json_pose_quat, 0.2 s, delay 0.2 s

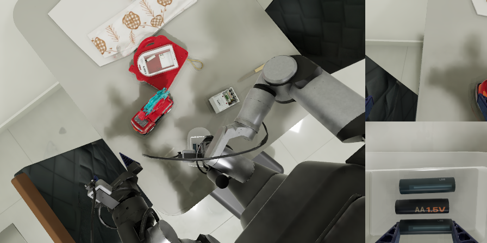R 218 -5 22, 13 12 -98, 67 -74 0, 50. L 446 225 206, 83 -10 -54, -14 -99 -2, 103. Camera 340 -9 842, 2 -4 -100, -77 -63 0
{"right": {"position": [0.218, -0.005, 0.022], "rotation": [0.030, -0.929, -0.358, -0.083], "gripper": 0.050}, "left": {"position": [0.446, 0.225, 0.206], "rotation": [0.024, 0.876, -0.064, 0.477], "gripper": 0.103}}

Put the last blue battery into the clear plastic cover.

{"right": {"position": [0.217, -0.005, 0.020], "rotation": [0.030, -0.930, -0.358, -0.082], "gripper": 0.060}}
